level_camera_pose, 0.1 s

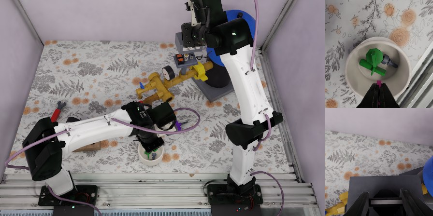R 113 553 590, -17 65 74, 97 -1 23, 29. L -1 830 325, 17 98 10, 49 0 -87, 3. Camera 956, 3 87 49, 100 -4 0
R528638398483565574597499523029 L500707331517598510549500413003

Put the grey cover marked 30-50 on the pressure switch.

R528639398483566573597499524000 L500708331517598510549500413000
